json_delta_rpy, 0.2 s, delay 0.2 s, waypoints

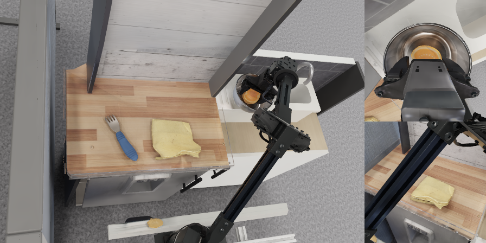R 384 -252 34, 0 1 -100, -47 -88 -1, 51. Camera -3 250 720, 38 -35 -86, -13 -94 32

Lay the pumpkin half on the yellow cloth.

{"arm": {"position": {"x": 0.6, "y": 0.6, "z": -0.3}, "rotation": {"roll": 0.6, "pitch": 0.2, "yaw": -0.2}, "grip": 0.00}}
